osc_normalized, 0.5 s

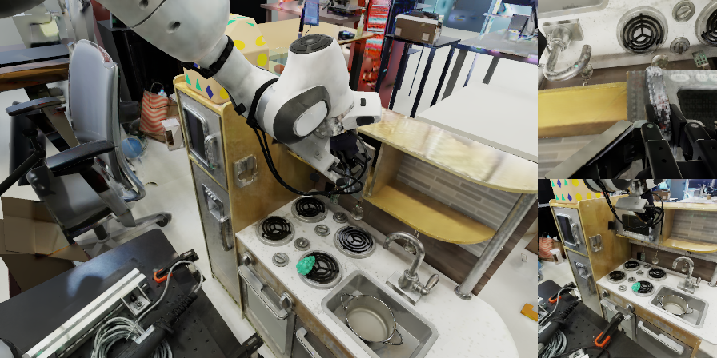R 733 14 345, 45 -2 -89, 5 100 0, 18. Camera 228 -339 761, 47 64 -61, 80 -59 0

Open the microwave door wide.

[-0.531, 0.287, 0.009, 0.014, 0.083, -0.375, 1.00]
